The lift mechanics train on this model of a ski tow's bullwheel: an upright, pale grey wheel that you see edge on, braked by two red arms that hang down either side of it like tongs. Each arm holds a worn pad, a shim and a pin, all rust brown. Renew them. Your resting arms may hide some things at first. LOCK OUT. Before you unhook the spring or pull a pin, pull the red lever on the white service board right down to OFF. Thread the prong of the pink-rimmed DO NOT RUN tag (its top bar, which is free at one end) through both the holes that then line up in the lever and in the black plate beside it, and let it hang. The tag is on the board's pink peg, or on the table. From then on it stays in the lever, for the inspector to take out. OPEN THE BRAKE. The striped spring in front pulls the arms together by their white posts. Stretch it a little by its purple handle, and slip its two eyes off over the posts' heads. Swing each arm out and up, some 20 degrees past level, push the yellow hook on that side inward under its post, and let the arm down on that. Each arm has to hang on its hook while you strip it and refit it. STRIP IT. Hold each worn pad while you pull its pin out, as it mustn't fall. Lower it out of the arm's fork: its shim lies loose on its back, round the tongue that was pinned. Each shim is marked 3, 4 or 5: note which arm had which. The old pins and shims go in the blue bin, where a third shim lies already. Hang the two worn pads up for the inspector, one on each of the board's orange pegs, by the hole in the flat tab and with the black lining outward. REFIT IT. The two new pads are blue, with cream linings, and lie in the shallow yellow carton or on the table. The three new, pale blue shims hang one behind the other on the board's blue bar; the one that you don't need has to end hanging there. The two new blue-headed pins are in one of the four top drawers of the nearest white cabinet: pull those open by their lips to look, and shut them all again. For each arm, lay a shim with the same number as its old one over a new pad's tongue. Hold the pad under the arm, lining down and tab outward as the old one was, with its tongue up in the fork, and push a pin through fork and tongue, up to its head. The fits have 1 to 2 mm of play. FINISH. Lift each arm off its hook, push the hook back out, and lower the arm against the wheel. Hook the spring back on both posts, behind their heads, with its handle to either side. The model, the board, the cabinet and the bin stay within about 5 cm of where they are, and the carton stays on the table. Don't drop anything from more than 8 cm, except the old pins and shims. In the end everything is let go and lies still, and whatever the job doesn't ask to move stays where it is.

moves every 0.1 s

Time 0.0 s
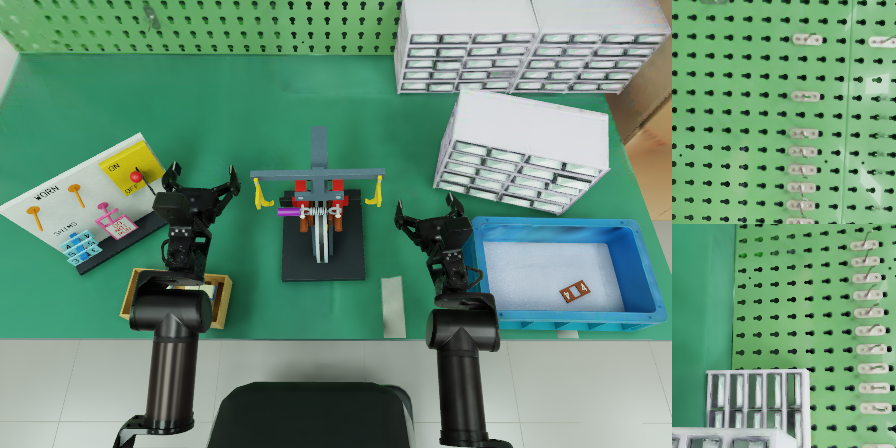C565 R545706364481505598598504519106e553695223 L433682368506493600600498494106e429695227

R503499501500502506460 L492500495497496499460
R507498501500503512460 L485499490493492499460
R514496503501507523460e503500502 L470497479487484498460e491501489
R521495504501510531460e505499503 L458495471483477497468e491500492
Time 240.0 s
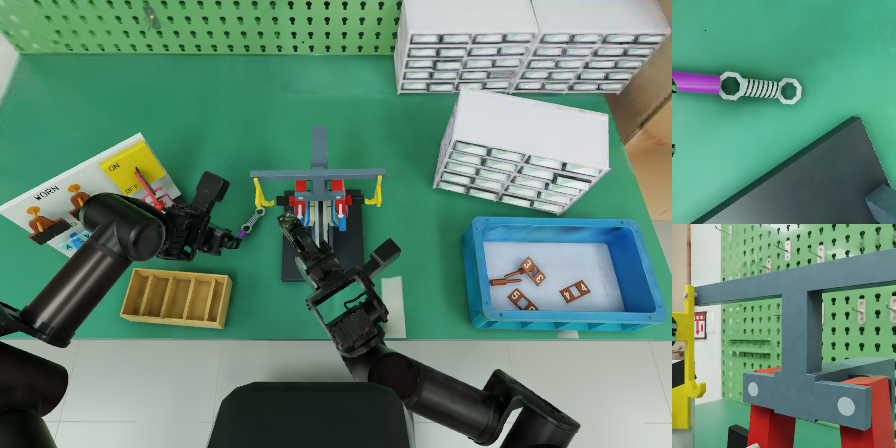C565 R475669328443501582500600499000e575687237 L438729343527591532586492449029e390657258

L485503513497504514500
L492501508498502508500
L495501503499501504500
L499500502
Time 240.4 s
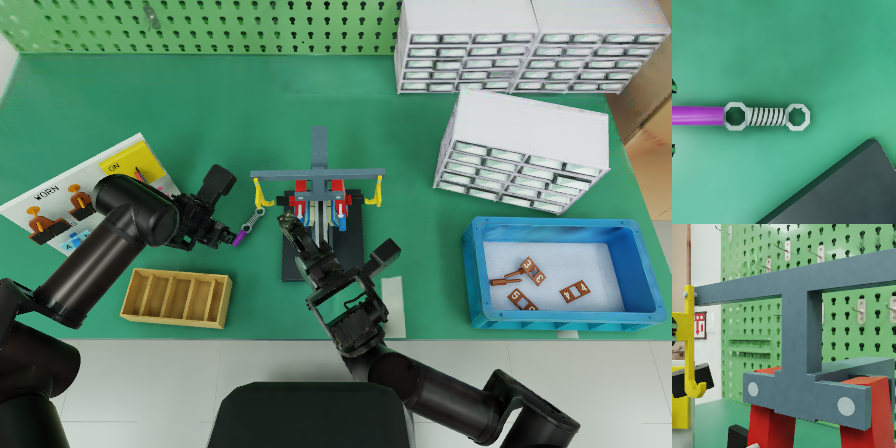C565 R475669328443501582500600499000e575687237 L435730345518594529585500447029e394654264

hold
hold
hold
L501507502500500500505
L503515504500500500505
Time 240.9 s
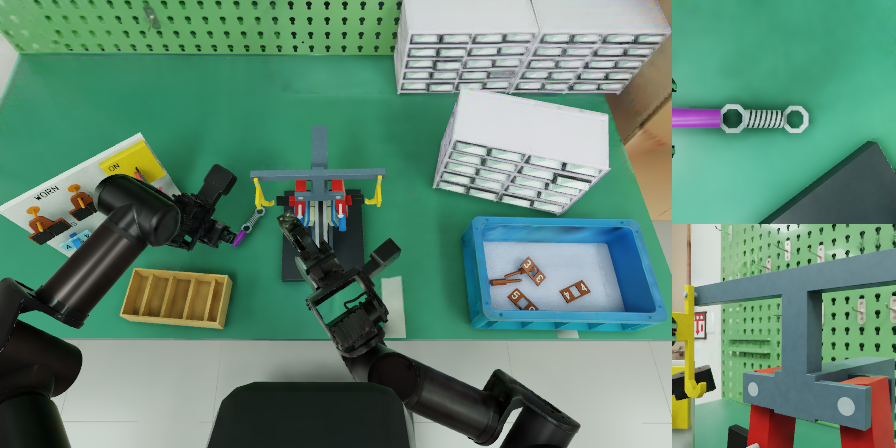C565 R475669328443501582500600499000e575687237 L435731346518594529585500447032e395654265

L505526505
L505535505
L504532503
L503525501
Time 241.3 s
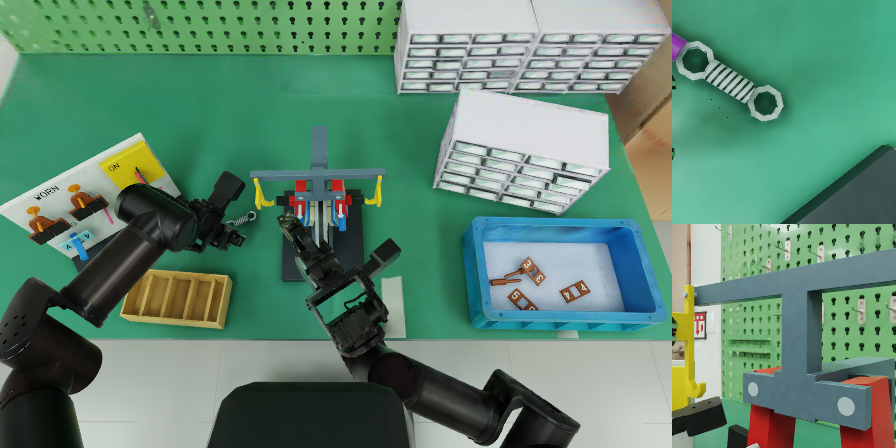C565 R475669328443501582500600499000e575687237 L437742349518594529585500447034e400658266

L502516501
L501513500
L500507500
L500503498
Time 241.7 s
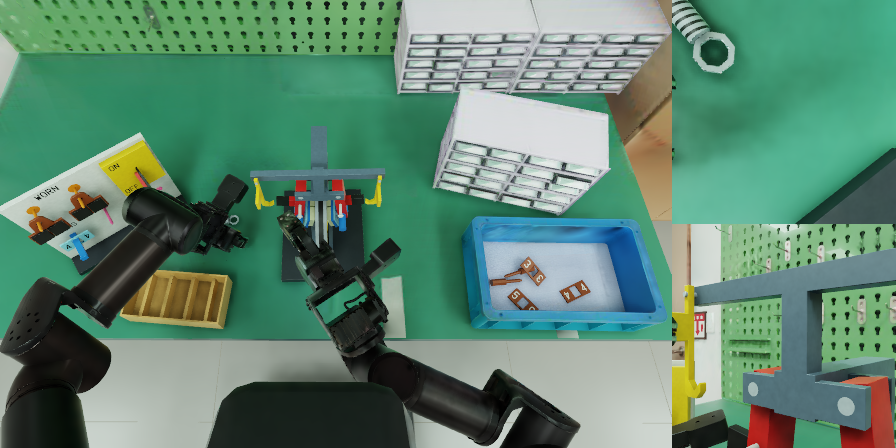C565 R475669328443501582500600499000e575687237 L437746350518594529585500447034e402659267

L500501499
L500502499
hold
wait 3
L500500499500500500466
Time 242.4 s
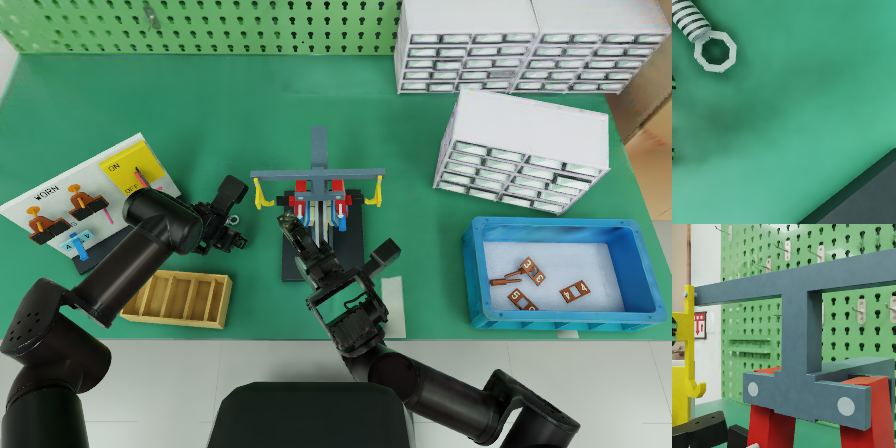C565 R475669328443501582500600499000e575687237 L437746349518594529585500447028e402659267

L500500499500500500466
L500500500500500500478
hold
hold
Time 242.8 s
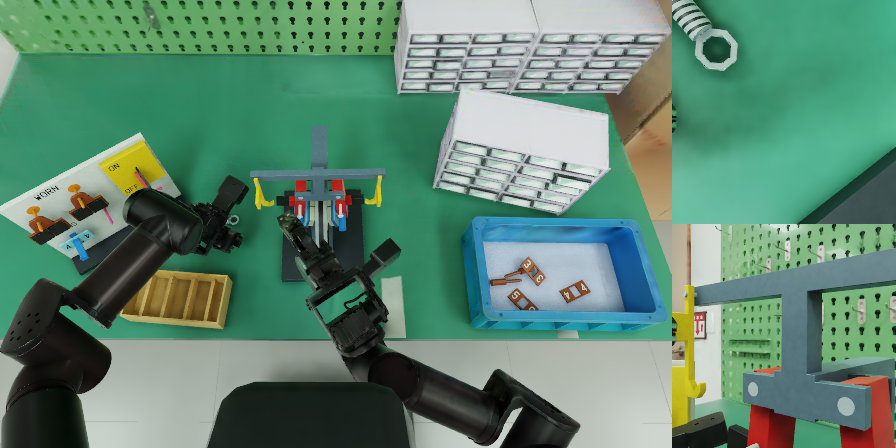C565 R475669328443501582500600499000e575687237 L437747349518594529585500447000e402659267

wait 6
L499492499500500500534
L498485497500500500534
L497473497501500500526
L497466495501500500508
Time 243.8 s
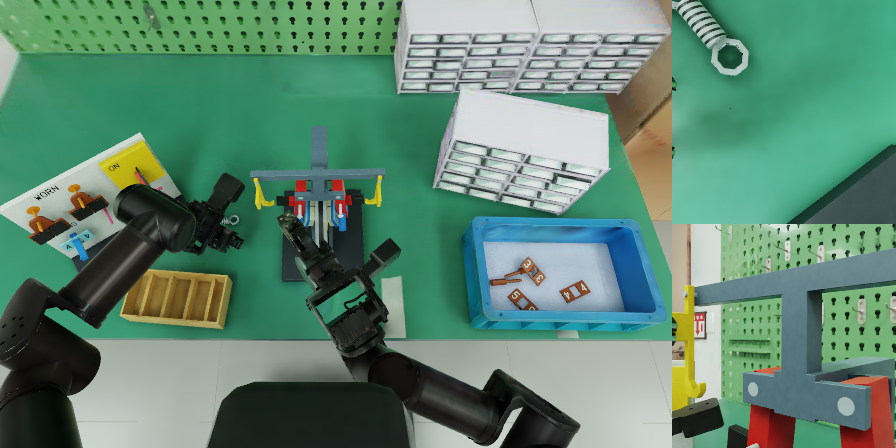C565 R475669328443501582500600499000e575687237 L436740347518594528585500447033e398657266

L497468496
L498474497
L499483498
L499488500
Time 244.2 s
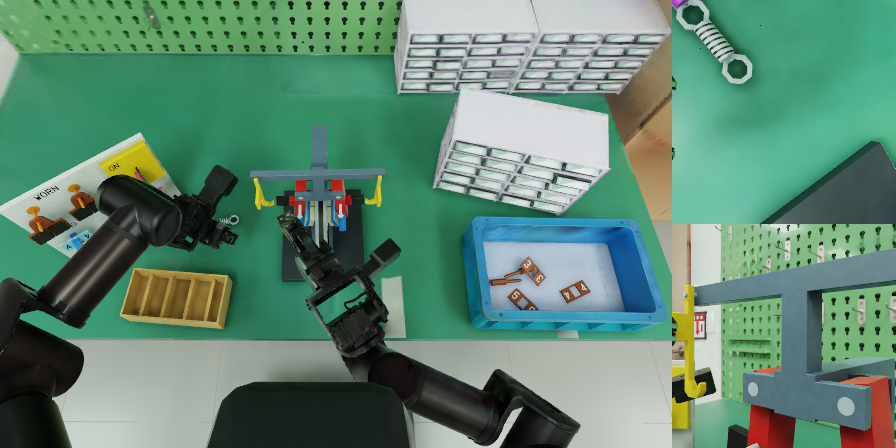C565 R475669328443501582500600499000e575687237 L435731346518594529585500447033e394654264

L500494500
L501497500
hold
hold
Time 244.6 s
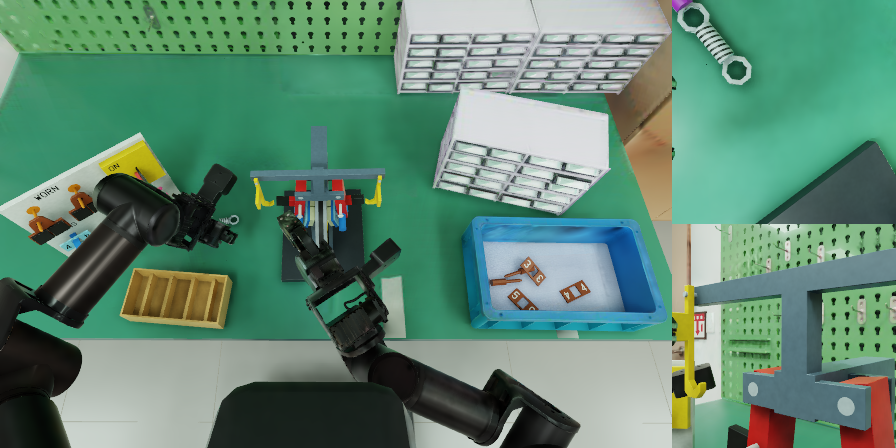C565 R475669328443501582500600499000e575687237 L435730346518594529585500447033e393654264

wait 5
R510499497495500504500 L500501501503504499494
R521498494489501507500 L500501502507508498494
R542499491481502510500 L499502502514517496500
R556500487476502513500 L500503502518524495500
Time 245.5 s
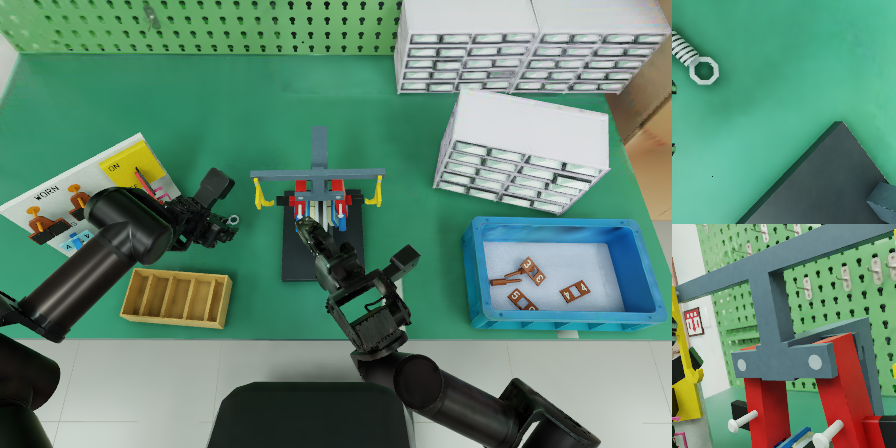C565 R483670326443509582490598482000e580687233 L436728349527588538577504436028e388653260

R565503488482504509500 L496506499518527498500
R566507489488504505500e540485459 L496507500517529500500
R566514491493504500500e541479456 L489507503512529507500
R567517492497505497500 L482507507508527514500
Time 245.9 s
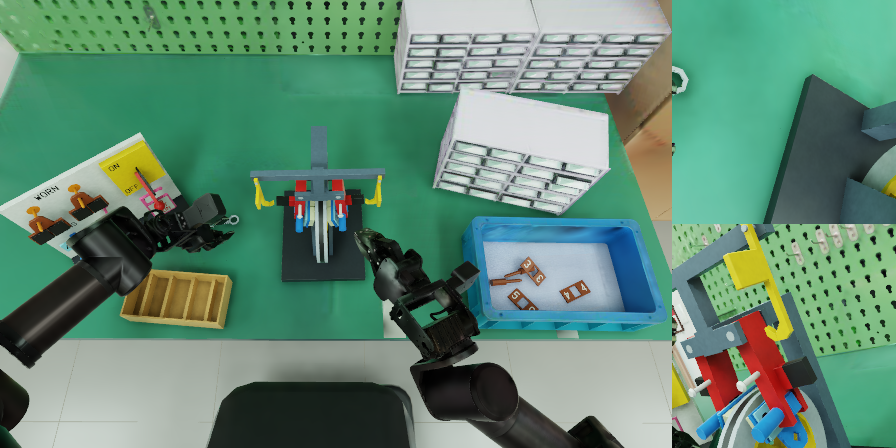C565 R512673322446521581480591463000e599678217 L433730350543580542538526411028e382651254

R565522493502504492500 L478501513501519522500
R564525493507504489500 L475499515494511529500
R559529495508504487500 L480494516491504531500
R553532495508503486500 L481494514490499531500
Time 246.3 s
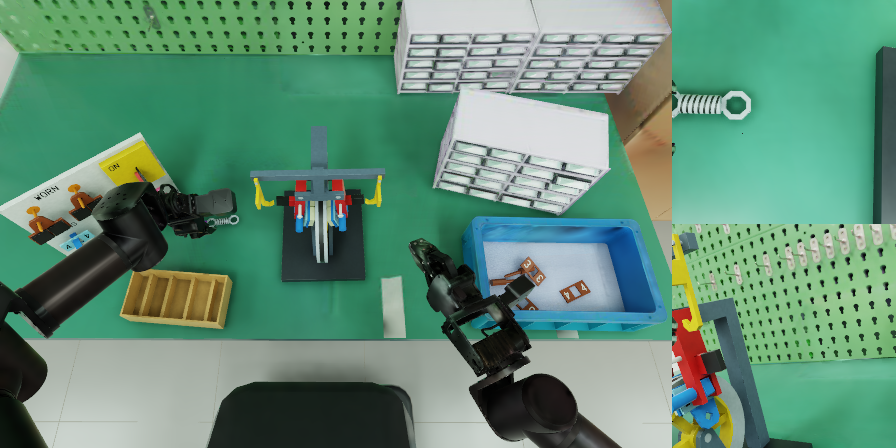C565 R537681320453518587492597476000e613663204 L422731354511595528514526405028e390647264

R543527496509502487500e512478481 L485495511490497527500
R537525496508502488500e505487484 L485495510490495525500
R525518497505502493500 L486496508492495521500
R515512498503501496500 L489496507494496517500
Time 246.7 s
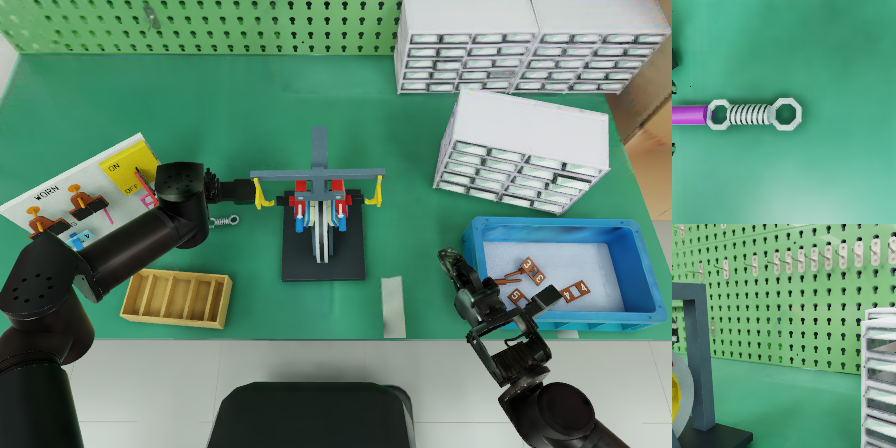C565 R549688320458514589504599486000e616657199 L417730357481597515513518402028e404644275

R506505498 L490498504496496512500
R503503499 L495498504498498507500
L497498503499499503500
L498498502
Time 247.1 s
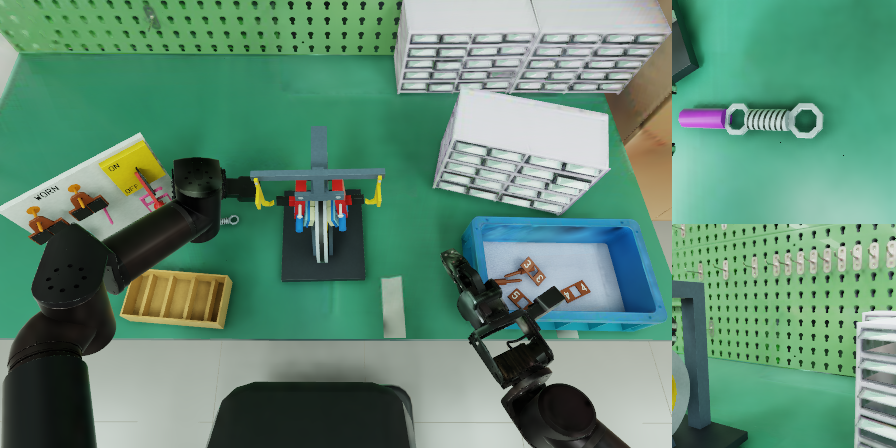C565 R551689319458513590505599488000e616656199 L415730358470595510515515402028e412644279

L499498501
hold
hold
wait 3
L498508501
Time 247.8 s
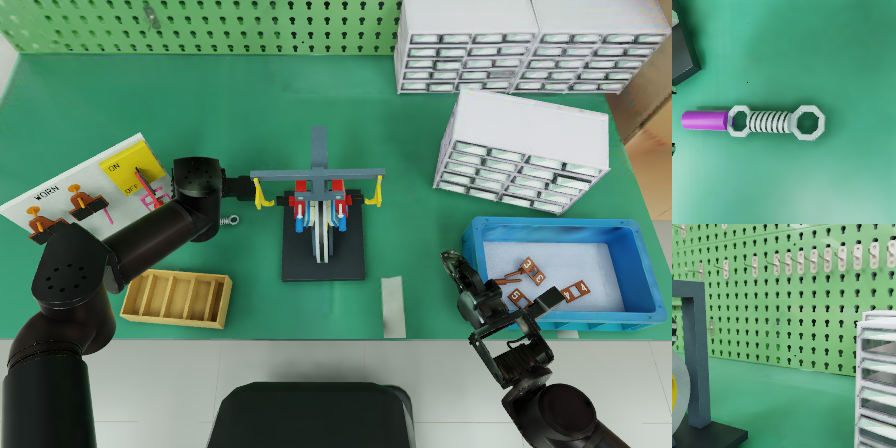C565 R551689319458513590505599488000e616656199 L414730358469595510515515402028e413645279

L497515502
L494528500
L493535500
L493532498
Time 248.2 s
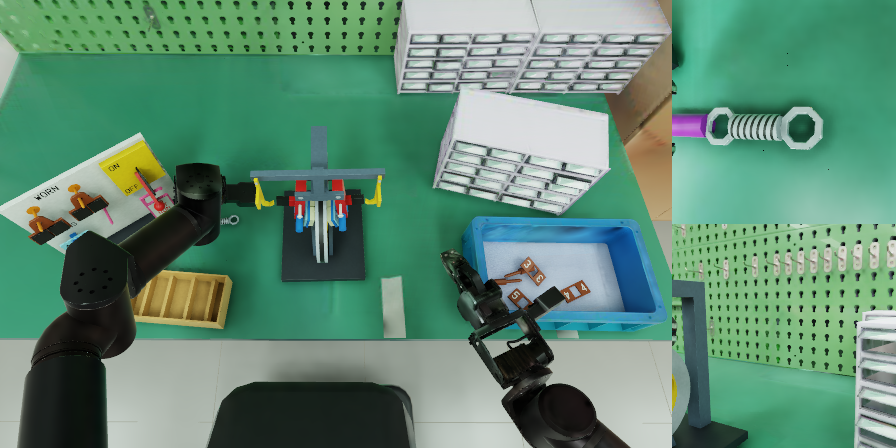C565 R551689319458513590505599488000e616656199 L412739359469595510514515402028e418650279

L494525498
L496517499
L497512498
L499507499
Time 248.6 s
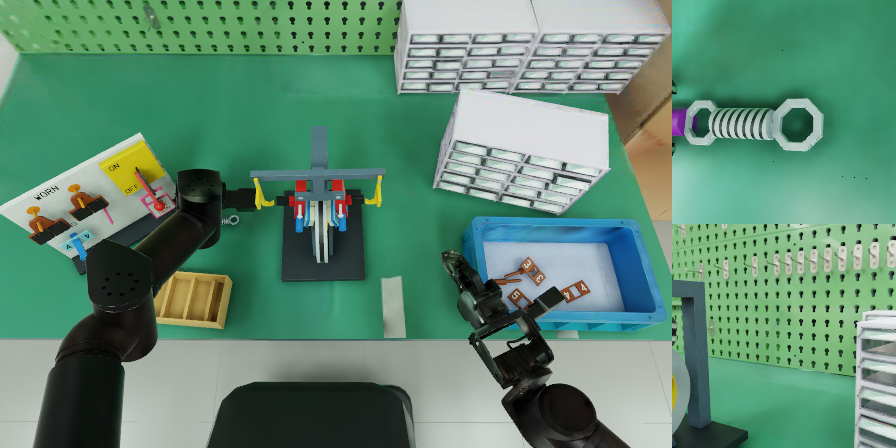C565 R551689319458513590505599488000e616656199 L410745359469595510515515402028e424654278

L500504499e507504500
L501502499
L500502498
L500502498
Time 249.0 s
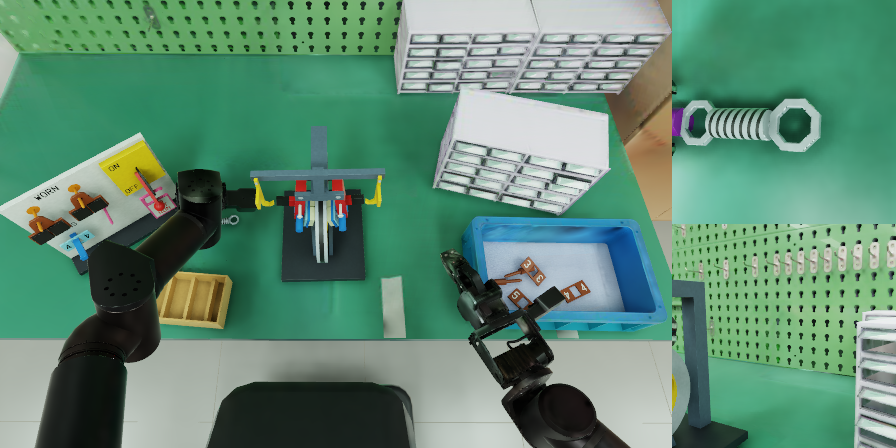C565 R551689319458513590505599488000e616656199 L411746360469595510515515402028e425654278

L500502499e504502500
hold
hold
hold
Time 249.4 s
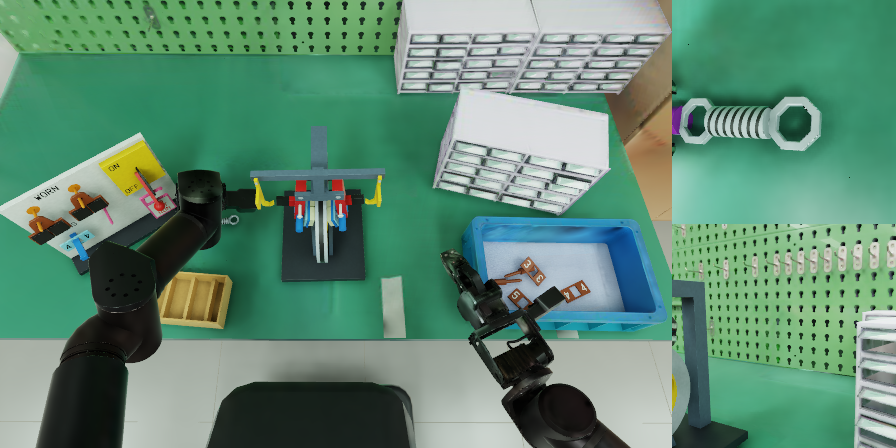C565 R551689319458513590505599488000e616656199 L410746359469595510515515402028e425654278

L500500499500500501472
L500500500500500501472
L500500500500500500484
L500500500500500500484
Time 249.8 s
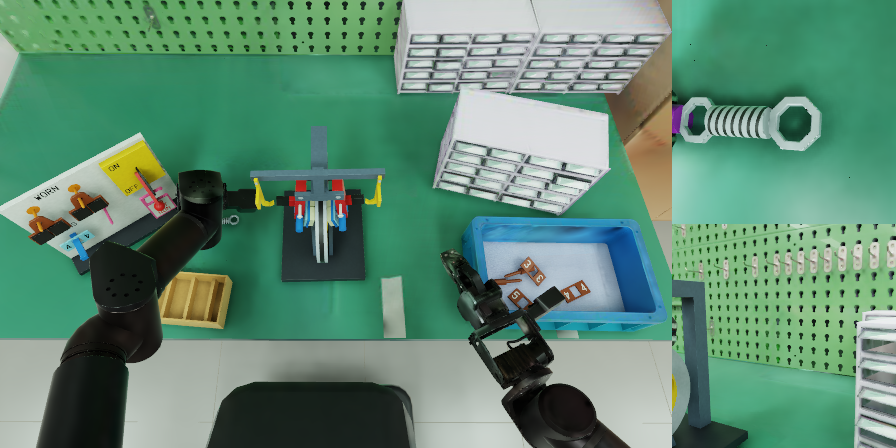C565 R551689319458513590505599488000e616656199 L411746359469595510515515402016e425654278

L500500499500500500484
hold
hold
hold
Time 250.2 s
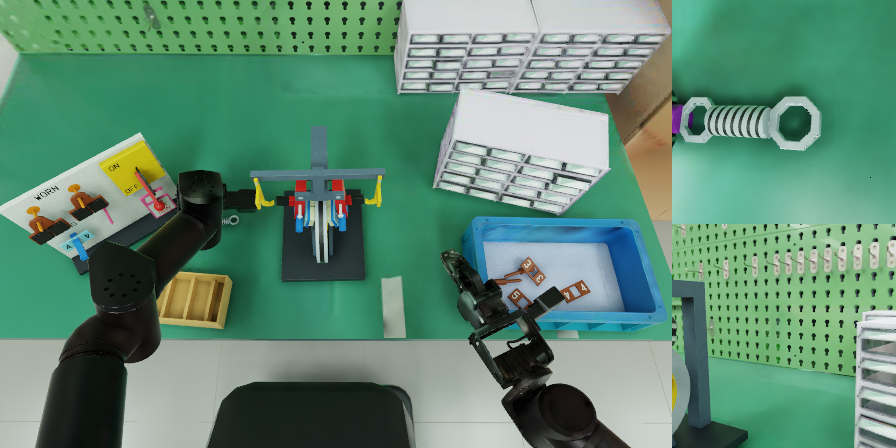C565 R551689319458513590505599488000e616656199 L411746359469595510515515402016e425654278

hold
L502491499500498499490
L503481498501496498490
L513473493505486491490
L523471485507477485490
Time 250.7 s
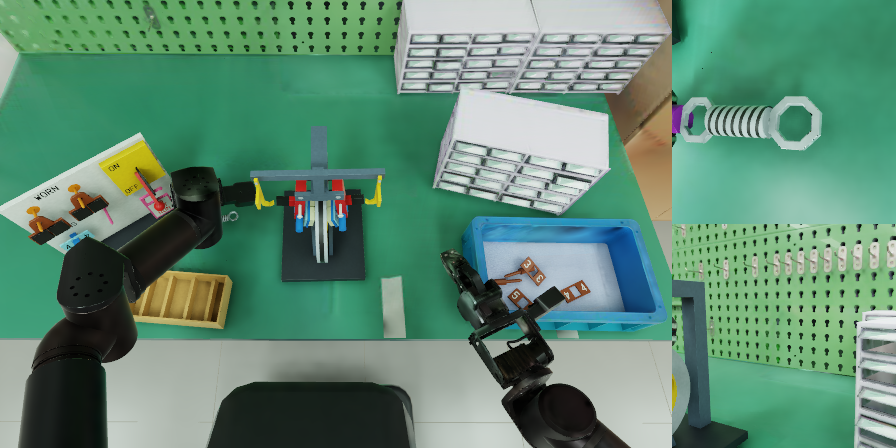C565 R551689319458513590505599488000e616656199 L412741356473596508527516405016e416651278

L516485472503477493490
L505501460497479502490
L498519462494487507490
L494524475494495508490
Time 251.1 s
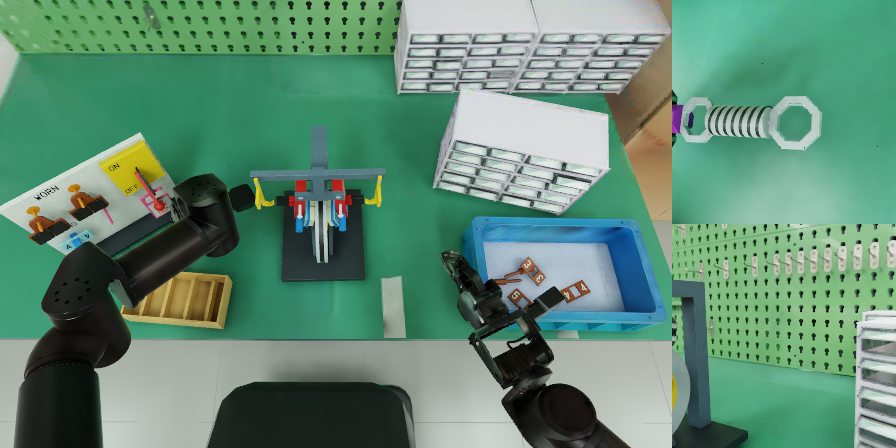C565 R551689319458513590505599488000e616656199 L414741342471596499554515417016e414653276

L494520487496498506490
L496515494498499503490
L498507499
L499502500
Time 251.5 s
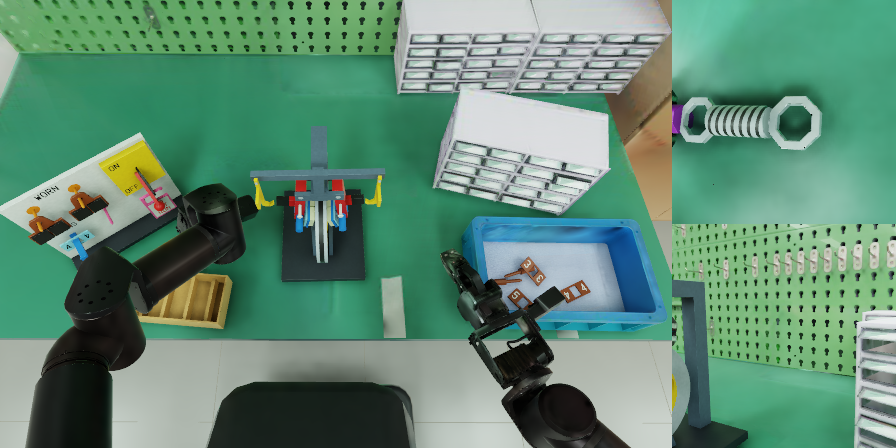C565 R551689319458513590505599488000e616656199 L413746339468595495554515417016e418656276

hold
hold
hold
L499499501500500500515
L499499501500500500515
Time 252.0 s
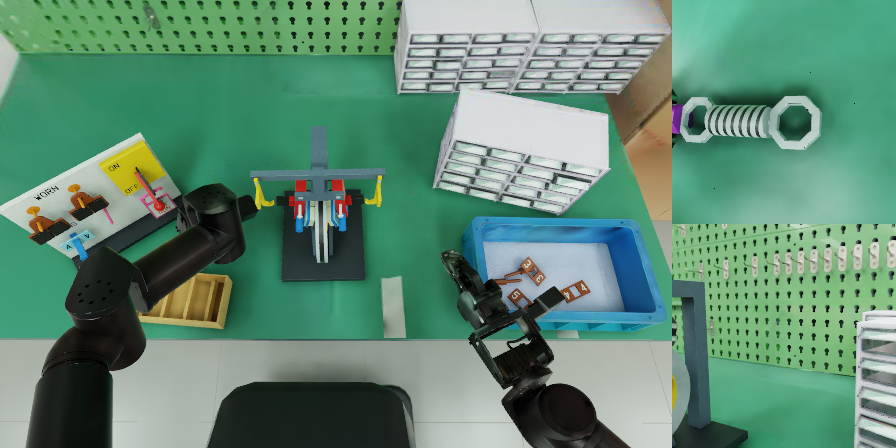C565 R551689319458513590505599488000e616656199 L413746339468595495554515417022e418656276

L500499501500500500512
hold
hold
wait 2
L499496500502500496500
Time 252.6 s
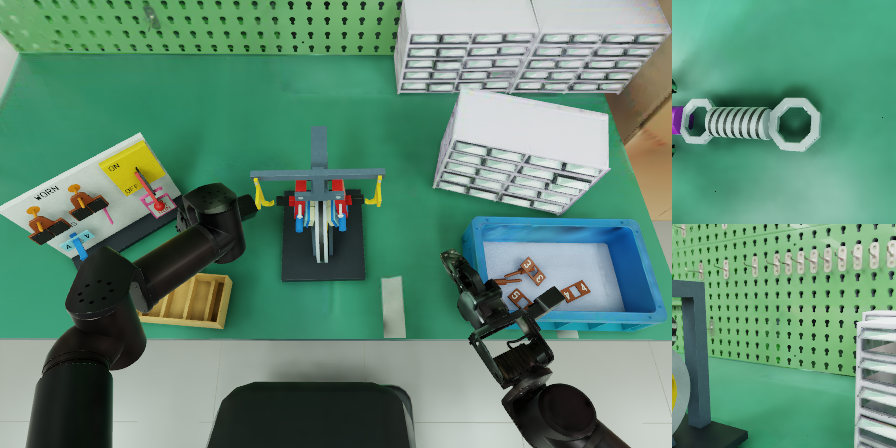C565 R551689319458513590505599488000e616656199 L413745340469595496554515417029e415656275

L499492500503501492500
L498494498507501480500
L500498497511502470500
L495498495511501469500
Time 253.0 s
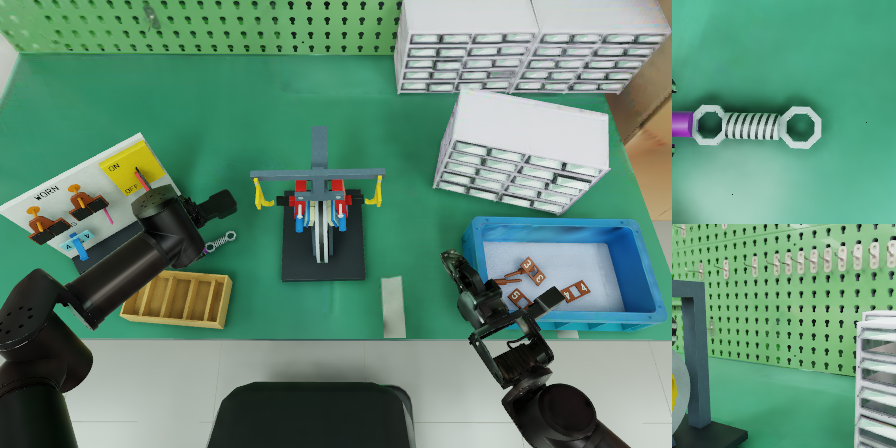C565 R551689319458513590505599488000e616656199 L413743340500600508555507417029e397655265

L497499495510501471500
L498503496508500479500
L495507496505500485500
L501511497502500492500
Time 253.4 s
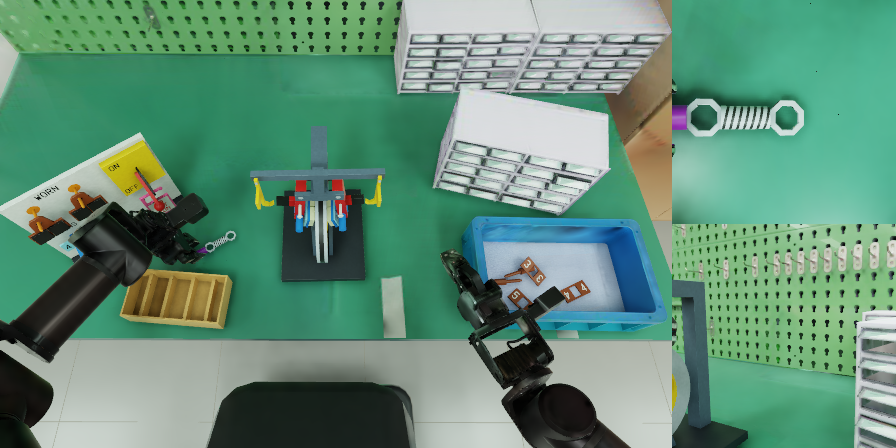C565 R551689319458513590505599488000e616656199 L413744339528594519555501416029e386657254

L497513498
L503508499
L501503499
hold
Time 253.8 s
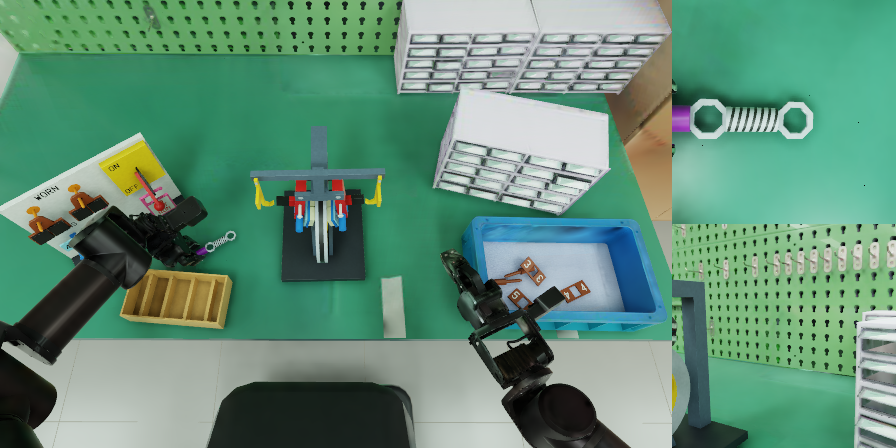C565 R551689319458513590505599488000e616656199 L413746339528594519555500417029e386658254

hold
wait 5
L500500500500500500470
L500500500500500500470
L500500500500500500482
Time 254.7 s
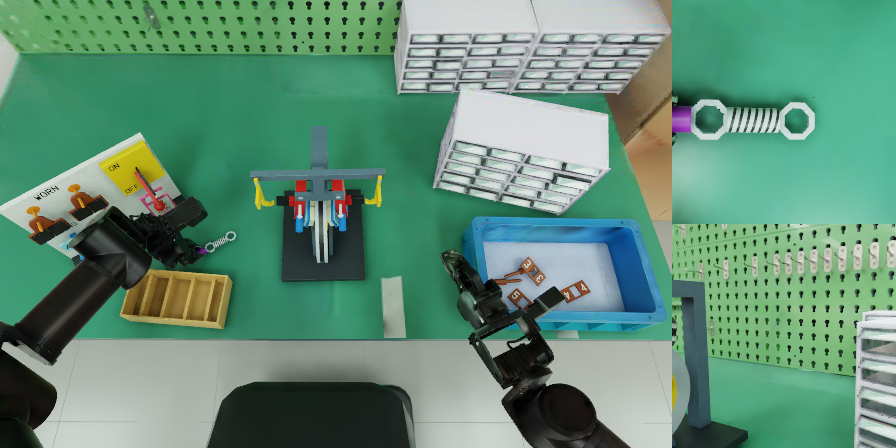C565 R551689319458513590505599488000e616656199 L413746339528594519555500417016e386658254

L500500500500500500485
L500500500500500500485
L500500500500500500485
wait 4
L500489500
L500478500
L505469498506505501490
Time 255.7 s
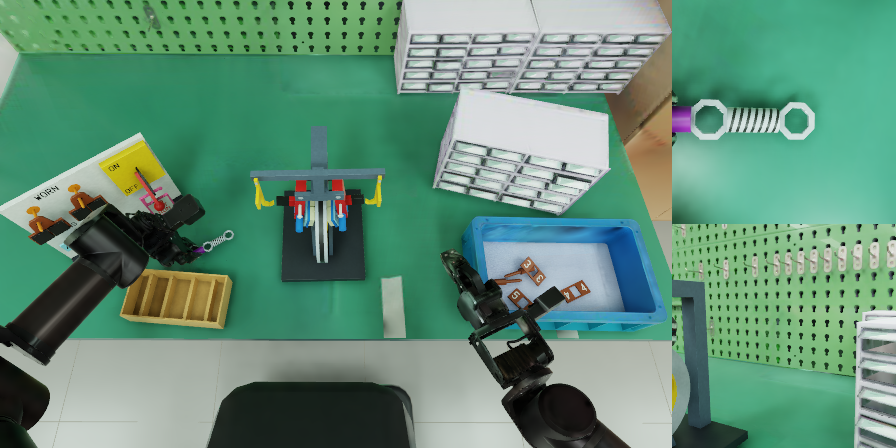C565 R551689319458513590505599488000e616656199 L413741338527594520555502416016e383656252

L509466494511510503490
L514471481518518507490
L519475475525524510490
L522480467525525510490
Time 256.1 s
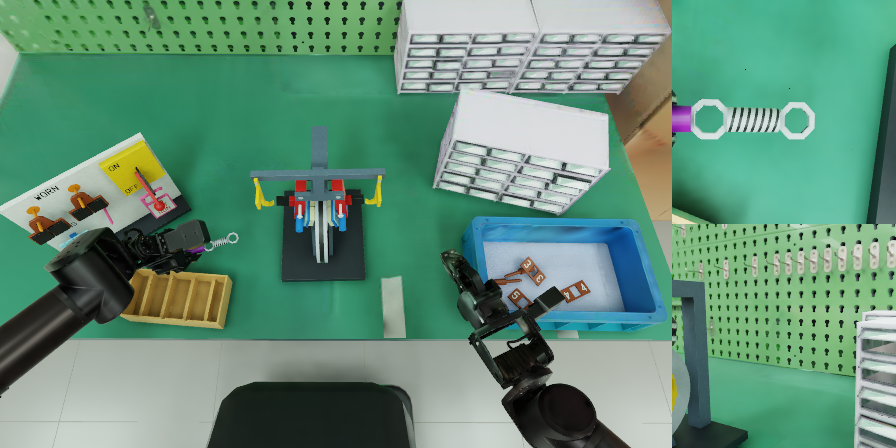C565 R551689319458513590505599488000e616656199 L418728333524587542529535411016e372648239

L522482465524525510490
L522482465525525510490
L522482465525525510490
L524482465524524510490
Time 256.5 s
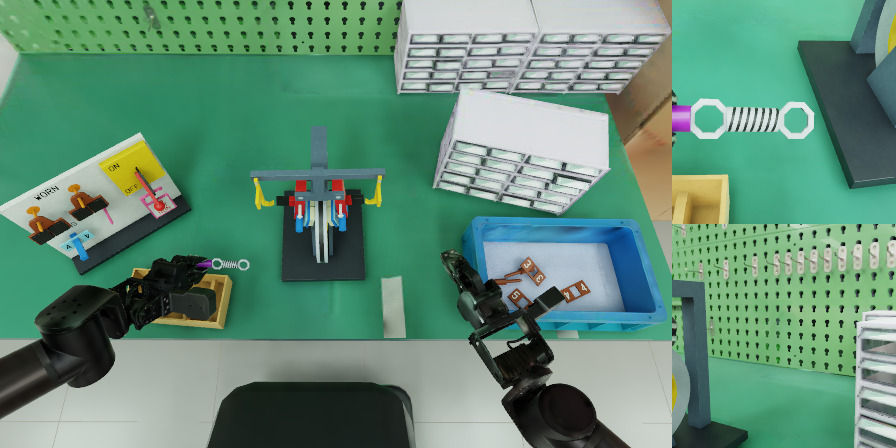C565 R551689319458513590505599488000e616656199 L426718322531570565490570429016e365638226

L526480467525523510490
L533477469528520509490
L539475470529517508490
L550475477527507503490
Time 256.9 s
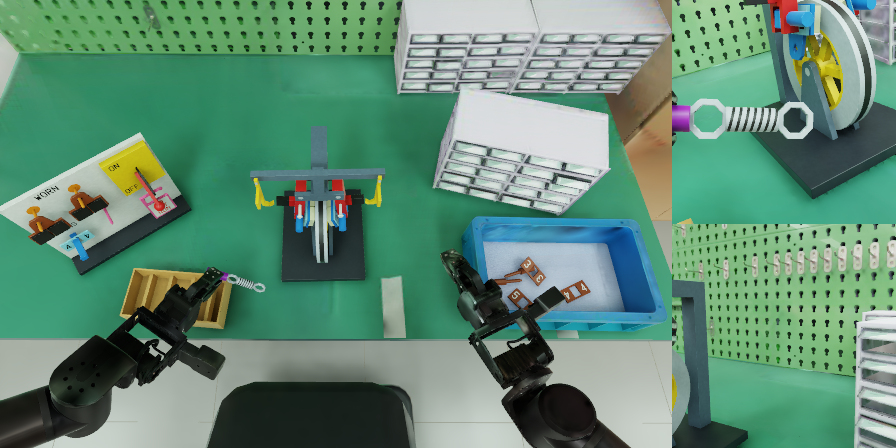C565 R551689319458513590505599488000e616656199 L440706313541541581464589472016e365639222

L556475487525498497490
L565478497518488488490
L563482508512479483490e564605514
L561484513510477481490e586601511
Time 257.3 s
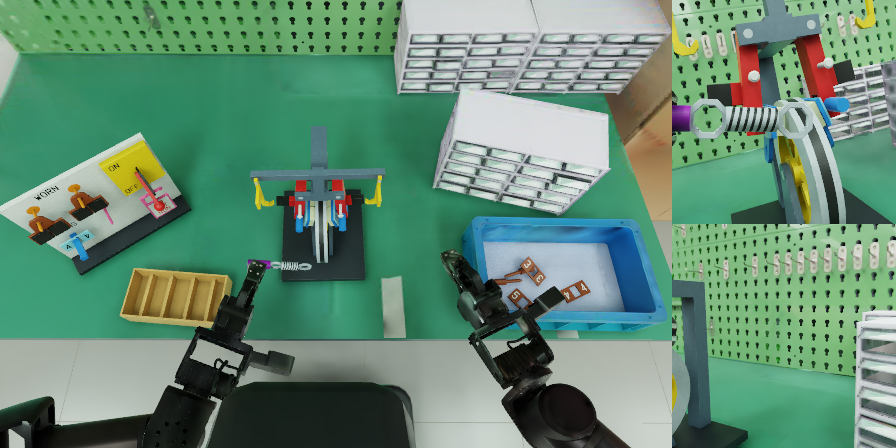C565 R551689319458513590505599488000e616656199 L464695315525511596481598494016e382669228

L553489515508476481490
L540491520506484487490
L529493524504490491490e558528500
L510494523503494496490e532515493
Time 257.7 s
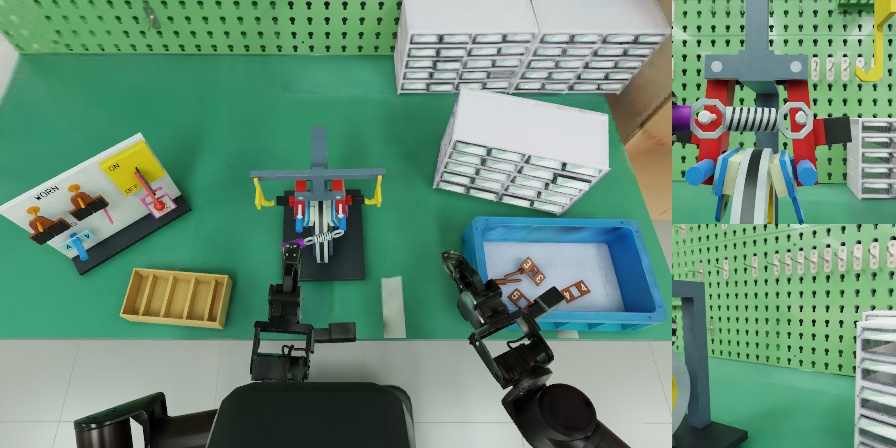C565 R551689319458513590505599488000e616656199 L478691324505500600499600500016e411690231

L502501515500497498490
L497502507
L500499502
hold
